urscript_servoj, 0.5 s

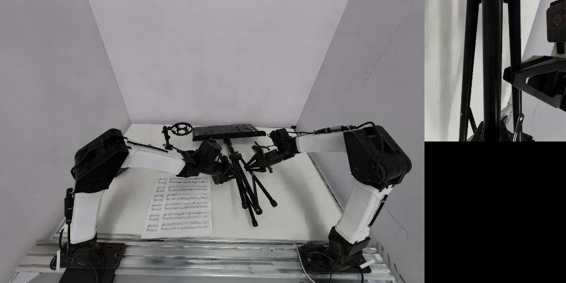R joints 19 105 63 -25 -54 33, 315 -149 109, -5 84 -54, 7 55 83, 13. L joints -57 116 75 8 15 -86, 270 -93 121, 22 -81 -55, 24 -50 83, 13. Camera -169 14 676, 76 -1 -66, 1 -100 2
servoj([0.3255, 1.8369, 1.1029, -0.4400, -0.9432, 0.5730]) # right
rq_move(220) # right
servoj([-0.9909, 2.0321, 1.3176, 0.1338, 0.2655, -1.4998]) # left
rq_move(220) # left

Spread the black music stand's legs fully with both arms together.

servoj([0.2698, 1.7758, 1.3234, -0.6320, -0.9618, 0.4704]) # right
rq_move(255) # right
servoj([-0.9134, 1.9804, 1.5659, -0.1581, 0.3501, -1.2047]) # left
rq_move(255) # left
